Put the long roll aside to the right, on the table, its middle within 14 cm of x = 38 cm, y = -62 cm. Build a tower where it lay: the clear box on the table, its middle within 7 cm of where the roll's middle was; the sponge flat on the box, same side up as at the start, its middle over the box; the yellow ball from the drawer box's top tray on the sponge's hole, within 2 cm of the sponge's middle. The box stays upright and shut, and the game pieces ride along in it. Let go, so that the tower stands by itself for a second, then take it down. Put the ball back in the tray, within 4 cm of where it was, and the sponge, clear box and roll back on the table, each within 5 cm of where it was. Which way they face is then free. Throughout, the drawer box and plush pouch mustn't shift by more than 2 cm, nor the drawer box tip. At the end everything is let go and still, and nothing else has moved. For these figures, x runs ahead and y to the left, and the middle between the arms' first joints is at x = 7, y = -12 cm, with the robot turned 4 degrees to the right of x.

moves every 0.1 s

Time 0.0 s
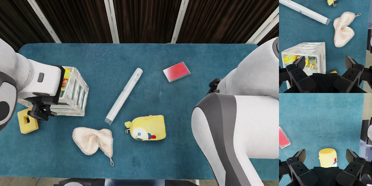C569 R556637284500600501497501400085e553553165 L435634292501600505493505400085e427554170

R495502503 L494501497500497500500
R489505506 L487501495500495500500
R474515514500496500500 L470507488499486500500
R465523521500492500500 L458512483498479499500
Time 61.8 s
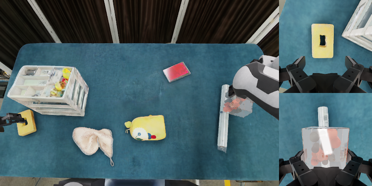C569 R607675307500600499597500475078e564547219 L369684281507599511591490539085e422545210

R563520490500490500490
R562524492500491500490
R560526494500492500490
R551527498500494500490
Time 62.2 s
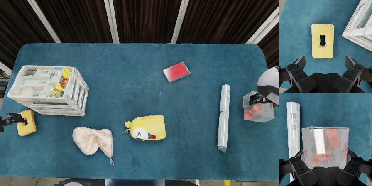C569 R632685303500600499599500488078e572552230 L369684281507599511591490539085e422545210

R545526499500496500490
R525523501
R511521502
R501516503
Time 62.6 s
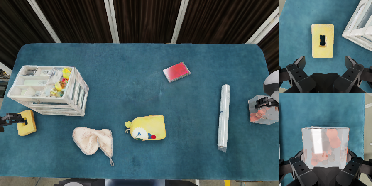C569 R642694303500600499600500490078e578557238 L369684281507599511591490539085e422545210

R500513502
R502508501500500500514
R502505501500500500506
R502502502500500500506
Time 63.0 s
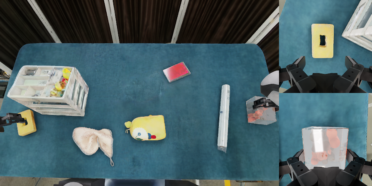C569 R642697303500600499600500490084e579559240 L369684281507599511591490539085e422545210

R501501501
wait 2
R501498500
R501495500
R500487500
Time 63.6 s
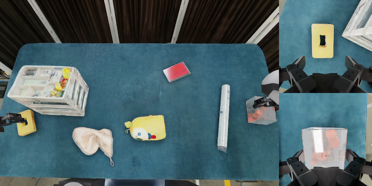C569 R642696303500600499600500490085e578558239 L369684281507599511591490539085e422545210

R500480499
R494474498
R488474498
R466478497500502499477
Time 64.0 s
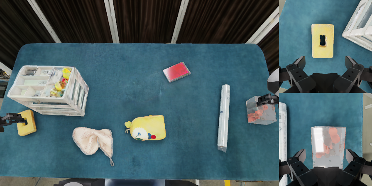C569 R638686303499600500599501490082e574554233 L369684281507599511591490539085e422545210

R451483495500504499477
R435496493500505499481
R433506493500507499490
R442517493500507499500
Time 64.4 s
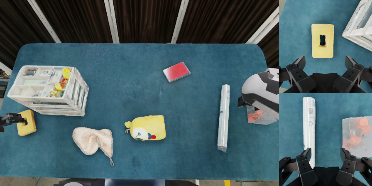C569 R613685301499600500598501481061e566549224 L369684281507599511591490539085e422545210

R451520494500505499500
R471516496
R483512498
R496505500
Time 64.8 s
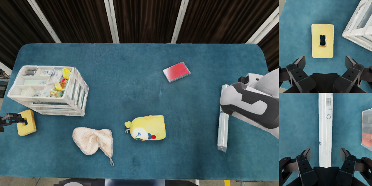C569 R601691299500600500598500478061e564548224 L369684281507599511591490539085e422545210

R499502500
hold
hold
hold
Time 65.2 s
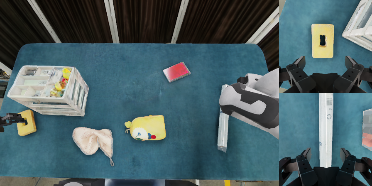C569 R601691300500600500598500478061e564548224 L369684281507599511591490539085e422545210

hold
hold
R500509499
R500517500
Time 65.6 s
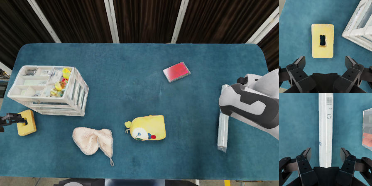C569 R601693299500600499598500478061e565549226 L369684281507599511591490539085e422545210

R500531500
R499537502
R499531502
R500521503
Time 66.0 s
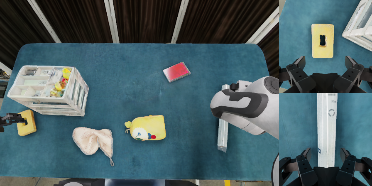C569 R600705299501600499598499478061e567553236 L369684281507599511591490539085e422545210

R501509502500501501460
R501506501500501501460
R501504501500500500460
R500502501500500500460
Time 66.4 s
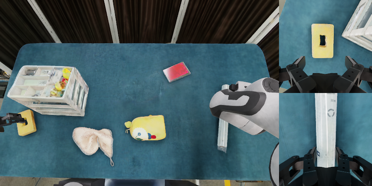C569 R601707299500600499597500477036e568555238 L369684281507599511591490539085e422545210

R500501501500500500460
R500501501500500500467
R500501501500500500468
R500502501500500500468
R500499501
R500497501
R500490500
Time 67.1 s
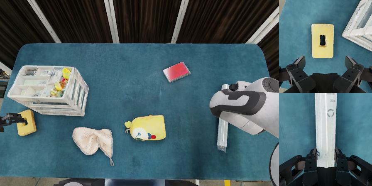C569 R601707300500600500597500477032e567554238 L369684281507599511591490539085e422545210

R500483500
R491477500
R482476501
R481483501
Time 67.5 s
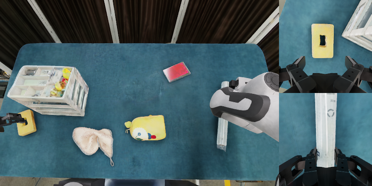C569 R596699301500600500597500477032e565551231 L369684281507599511591490539085e422545210

R488489501
R497496499
R499498499
R499498500
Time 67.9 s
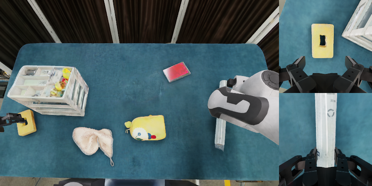C569 R594697301500600499597500477032e564550229 L369684281507599511591490539085e422545210

R500498499
R500498499
hold
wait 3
R495496501
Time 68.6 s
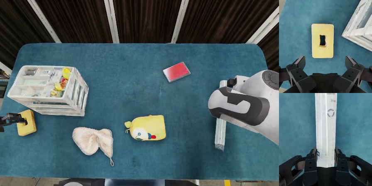C569 R594697301500600499597500477032e563550228 L369684281507599511591490539085e422545210

R489492503
R472483507500502500490
R460478509
R447473513500504500490
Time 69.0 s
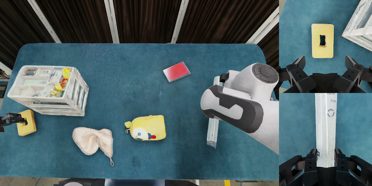C569 R582690304500600500597500475032e560548222 L369684281507599511591490539085e422545210

R442473515500505500490
R439475518500505500490
R438477519500506500490
R438481520500507500490
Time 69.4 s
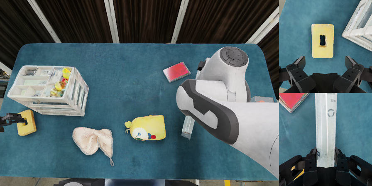C569 R557679311501600500594499467032e555546217 L369684281507599511591490539085e422545210

R436483521499506501490
R435487522499506501490
R436489523499507501490
R436494523500506500490
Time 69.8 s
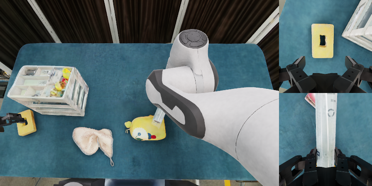C569 R530674319500600500591500458032e550547222 L369684281507599511591490539085e422545210

R435496523500505500490
R435502523500505500490
R435506522499504500490
R437515519
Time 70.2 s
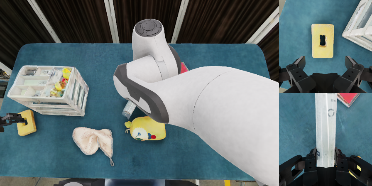C569 R503675327500600500588500453032e544552233 L369684281507599511591490539085e422545210

R438522517499502500490
R451532509
R463538503
R482545494
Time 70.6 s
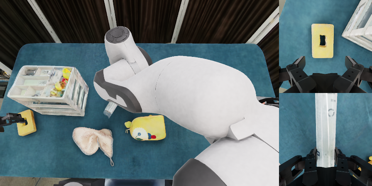C569 R484688329500600499587499451032e537560246 L369684281507599511591490539085e422545210

R491549491
R498541494
R499530498
R498516502
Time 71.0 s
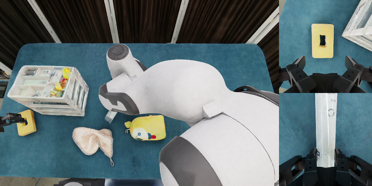C569 R484704326500600499587499451032e534566253 L369684281507599511591490539085e422545210

R498513501
R497510501501500500530
R498507501501500500530
R499502501500500500530
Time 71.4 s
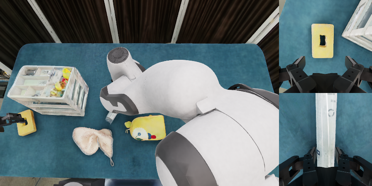C569 R483707327500600500587500451044e533568254 L369684281507599511591490539085e422545210

R499501500500500500522
R499501500500500500513
R498502499500499500505
R499502499
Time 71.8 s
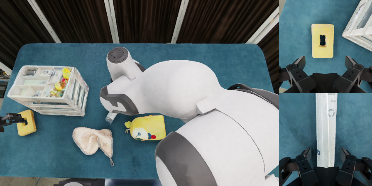C569 R483707327501600500588499452062e533568254 L369684281507599511591490539085e422545210

R499502500
hold
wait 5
R500497500
R500495500
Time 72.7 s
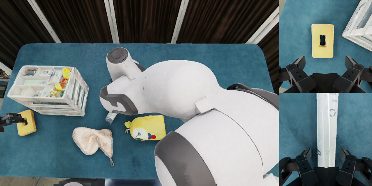C569 R483707327500600500588500452062e533567254 L369684281507599511591490539085e422545210

R500488499
R501483498
R501472498
R501464498
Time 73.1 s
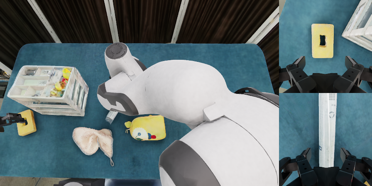C569 R483698327500600500588500452062e534564250 L369684281507599511591490539085e422545210

R502451498499500500523
R502444496499500500523
R503450497499500500519
R502461497499500500511
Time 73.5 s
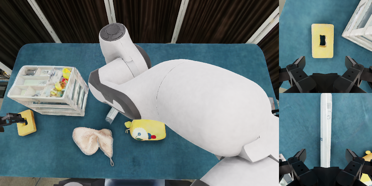C569 R483677327500600500588500452084e538556240 L369684281507599511591490539085e422545210

R500483499
R499495500
hold
hold
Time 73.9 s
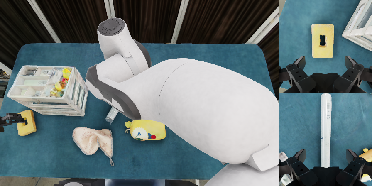C569 R483675327500600499588499452085e539555239 L369684281507599511591490539085e422545210

hold
hold
hold
hold
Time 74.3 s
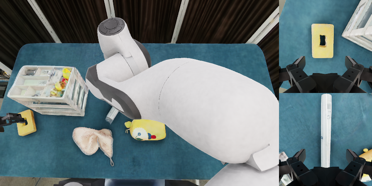C569 R483675327500600499588499452085e539555239 L369684281507599511591490539085e422545210

hold
hold
hold
hold
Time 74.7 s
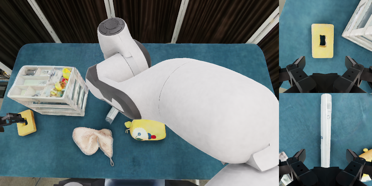C569 R483675327500600499588499452085e539555239 L369684281507599511591490539085e422545210

hold
hold
hold
hold
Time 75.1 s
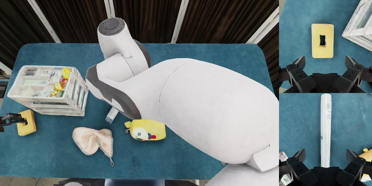C569 R483675327500600499588499452085e539555239 L369684281507599511591490539085e422545210

done
